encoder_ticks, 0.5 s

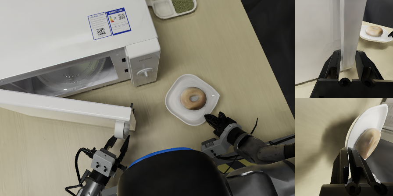R joints -7 -96 73 -50 -35 37 -16, 162 -183 59, 67 29 -69, 56 42 71, 3. L joints 38 34 -3 -46 -17 0 -21, 168 75 112, 73 -66 -19, -67 -74 0, 23. Camera 109 22 708, 24 -6 -97, -26 -97 0
1973,956,2880,1484,1646,2470,1870,3,2481,2434,2015,1525,1859,2050,1804,23

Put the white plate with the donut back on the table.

2034,953,2893,1472,1752,2537,1777,0,2355,2407,1955,1492,1876,2209,1881,0
